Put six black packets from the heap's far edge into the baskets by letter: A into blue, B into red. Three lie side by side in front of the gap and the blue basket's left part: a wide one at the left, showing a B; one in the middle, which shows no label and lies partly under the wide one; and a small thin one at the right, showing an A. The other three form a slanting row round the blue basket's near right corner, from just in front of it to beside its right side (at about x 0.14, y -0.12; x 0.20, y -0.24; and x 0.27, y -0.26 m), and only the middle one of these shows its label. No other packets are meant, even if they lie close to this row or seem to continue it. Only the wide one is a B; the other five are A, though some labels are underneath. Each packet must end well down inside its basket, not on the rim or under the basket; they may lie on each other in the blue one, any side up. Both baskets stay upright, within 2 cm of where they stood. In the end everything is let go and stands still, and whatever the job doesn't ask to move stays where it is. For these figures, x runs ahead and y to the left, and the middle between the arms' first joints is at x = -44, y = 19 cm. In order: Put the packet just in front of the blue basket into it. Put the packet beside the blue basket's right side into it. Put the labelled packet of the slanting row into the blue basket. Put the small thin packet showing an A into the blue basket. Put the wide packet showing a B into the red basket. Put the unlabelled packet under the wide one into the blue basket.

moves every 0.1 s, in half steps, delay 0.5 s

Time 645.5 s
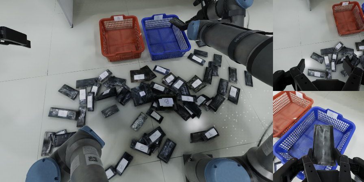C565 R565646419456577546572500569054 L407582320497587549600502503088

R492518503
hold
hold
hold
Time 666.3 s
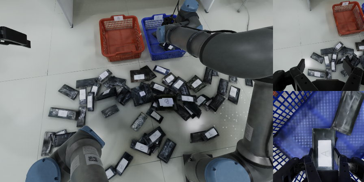C565 R554684415486598510558500581050 L407582320497587549600502503088

R500506500500500500514
R500478500
R499452501
R498414493501496501500
R498394487503494503500
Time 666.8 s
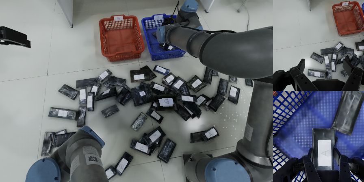C565 R554684415486598510558500581060 L407582320497587549600502503088

R499388463503490506500
R502396446504490507500
R503410422504490507500
R504420412506492506500
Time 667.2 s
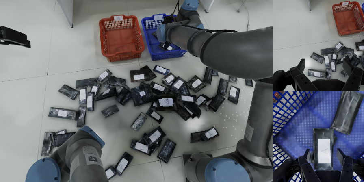C565 R554680415486598510558500581067 L407582320497587549600502503088

R503430405504492504500
R501430404503490506500
R501432404503490506500
R503432402503490506500
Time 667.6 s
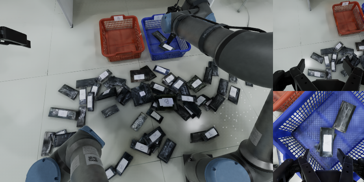C565 R554662408482598511553501585067 L407582320497587549600502503088

R503432402504490507500
R503432402503490506500
R503432402503490506500
R503434402503490506500
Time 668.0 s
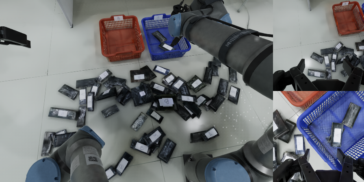C565 R554649391478597512549500587067 L407582320497587549600502503088

R500458436503494506500
R500480472
hold
hold
